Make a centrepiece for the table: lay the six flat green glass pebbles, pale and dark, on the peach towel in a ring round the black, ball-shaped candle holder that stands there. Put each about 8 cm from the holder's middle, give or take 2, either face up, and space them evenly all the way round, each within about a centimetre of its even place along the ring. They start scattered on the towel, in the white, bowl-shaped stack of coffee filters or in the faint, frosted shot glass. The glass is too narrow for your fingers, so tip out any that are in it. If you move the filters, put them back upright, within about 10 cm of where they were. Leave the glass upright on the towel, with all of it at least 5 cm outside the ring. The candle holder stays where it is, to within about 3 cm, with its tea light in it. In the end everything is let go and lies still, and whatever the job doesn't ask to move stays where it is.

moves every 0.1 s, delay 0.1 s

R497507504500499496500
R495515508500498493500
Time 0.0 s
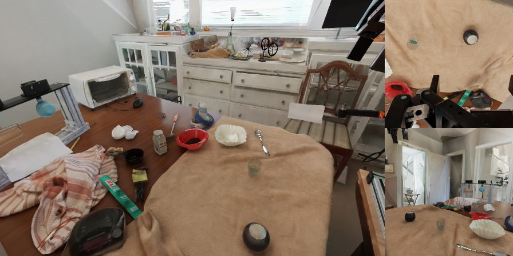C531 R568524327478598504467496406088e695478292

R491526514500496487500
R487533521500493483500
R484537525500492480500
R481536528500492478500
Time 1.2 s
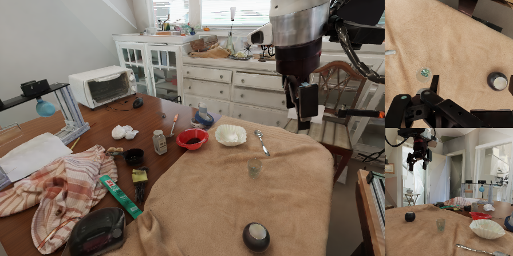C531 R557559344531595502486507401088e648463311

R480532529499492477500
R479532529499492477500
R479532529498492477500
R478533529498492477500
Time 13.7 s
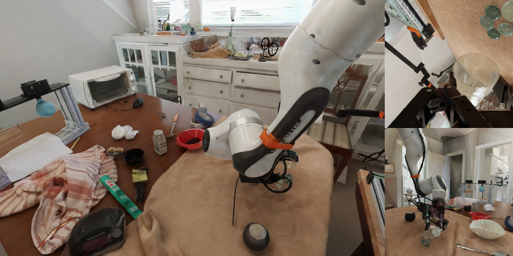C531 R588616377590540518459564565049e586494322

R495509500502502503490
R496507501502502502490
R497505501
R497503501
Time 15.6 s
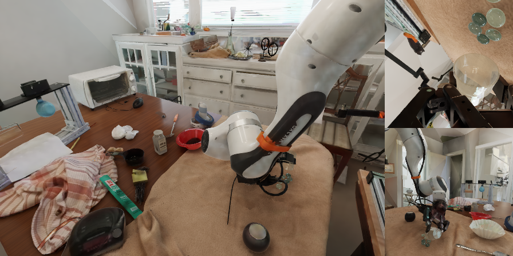C531 R586619377589542517458564564049e585495322

R500499500444474489490
R500498502437470488490
R499496504435467488490
R499494505434466488490
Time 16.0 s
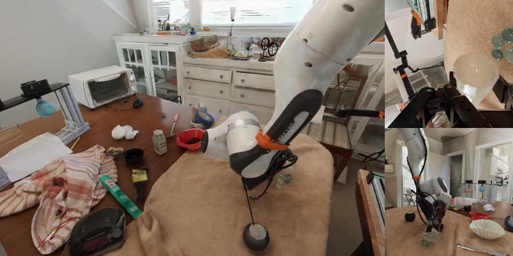C531 R586620376590541515458590505049e586496326

R499493504433466488490
R499493504433466487490
R499493504433465488490
R499494504433465488490
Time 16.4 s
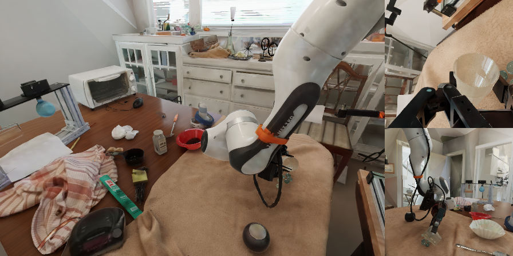C531 R587620376590541514478571434049e588495332

R487494503449472491490
R475493502464479494490
R462494501475484496490
R454496501480486496490
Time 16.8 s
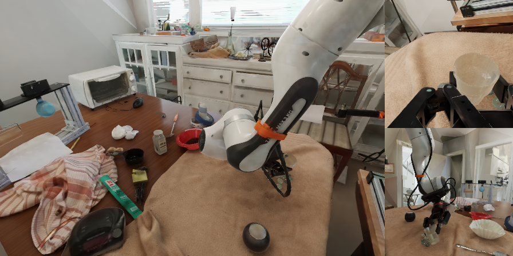C531 R582618375589542515499533406049e588496335

R451500500481487496490
R451503501482488495490
R464505502488492496490
R467505502489493497490
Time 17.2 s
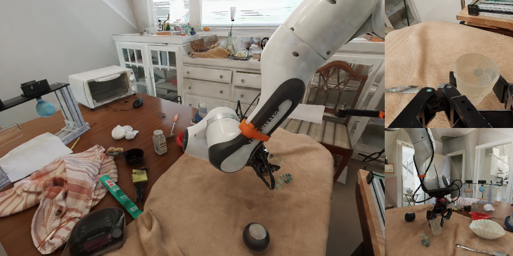C531 R569617374589543516511515402049e585501335

R469505502490493497490
R471504501491494497490
R474506501492495498490
R477508501494495498490
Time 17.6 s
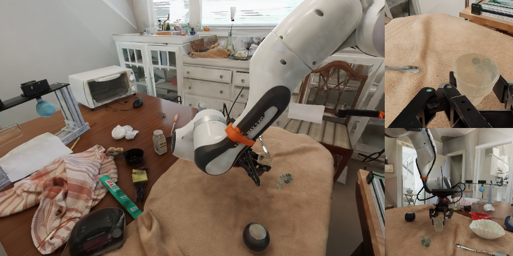C531 R562618374589542516516505401049e582507336

R481509501495496499490
R485510501497497499490
R489511501498497499490
R491510501
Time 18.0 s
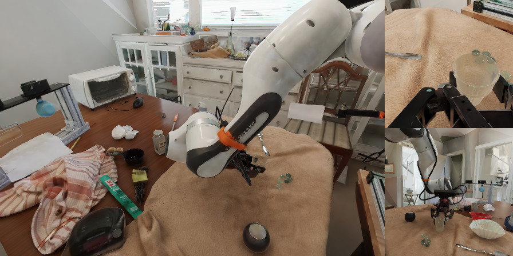C531 R559620374589542516518500402049e580511336

R493510501
R494509501
R495507501
R495506501
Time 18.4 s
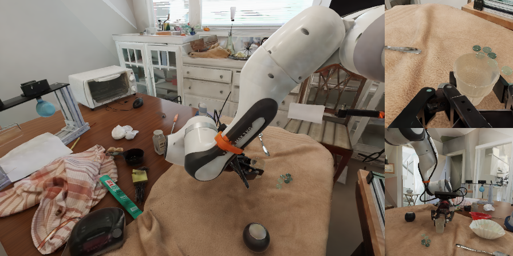C531 R558623374590541516518499402049e579514337

R495504501
R495503501
R495503501
R495503501
R496503501501498501531
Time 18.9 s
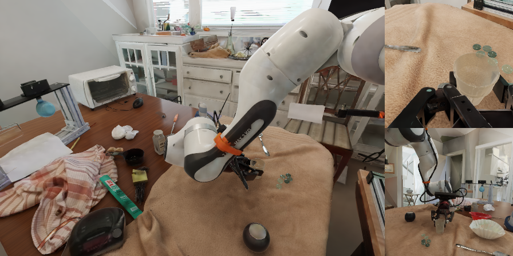C531 R558623374590541516518499402049e578514337

R497503502501498501531
R498503502501498501531
R499502503501499500524
R500501503501500501514
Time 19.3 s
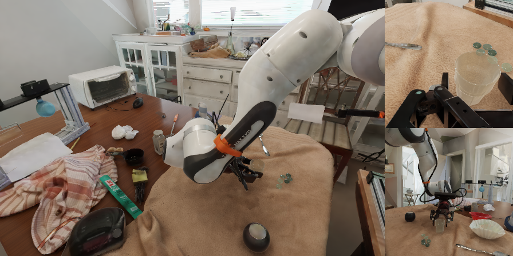C531 R557624374589541517520499402075e578515336

R500501502501500501505
hold
hold
hold
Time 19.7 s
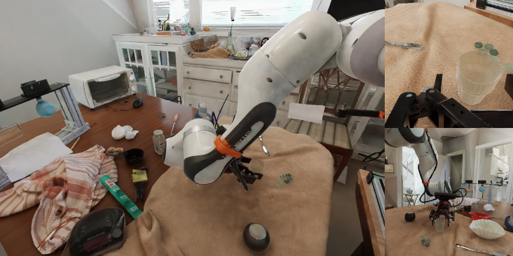C531 R557624374589541518520499402080e578515337

hold
hold
hold
hold
hold
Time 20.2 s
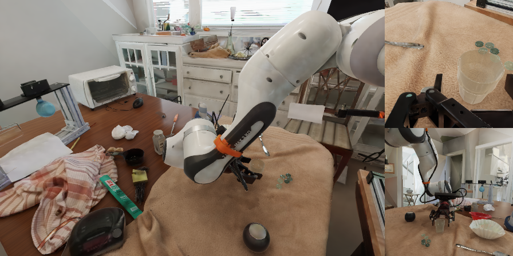C531 R557624375589542518520500402080e578515337

hold
hold
hold
hold
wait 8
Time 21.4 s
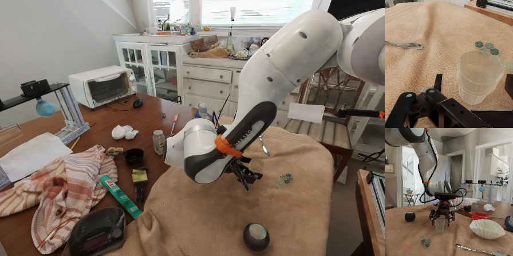C531 R557624374589542518520500402080e578515337

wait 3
R499489500
R499479500
R500457500
R501439499
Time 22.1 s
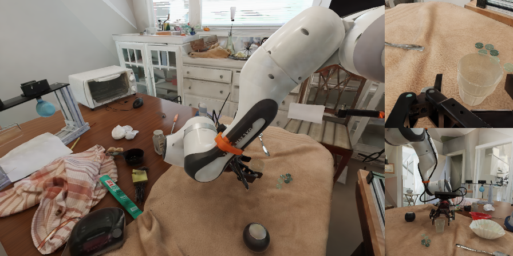C531 R556621375588543518520501402080e580511336

R505424498498499500500
R507418497496498501500
R515437496492493507495
R522460495489490511495
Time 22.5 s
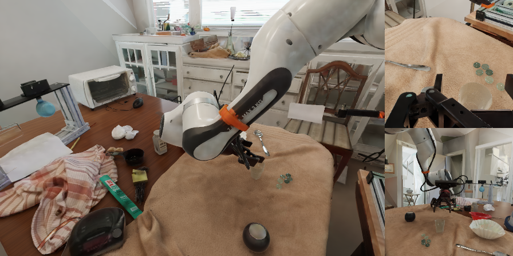C531 R556601376587546519521501402079e587499334

R528485495486487516492
R532502496485486518495
R533510497485485519492
R533512498485484520495
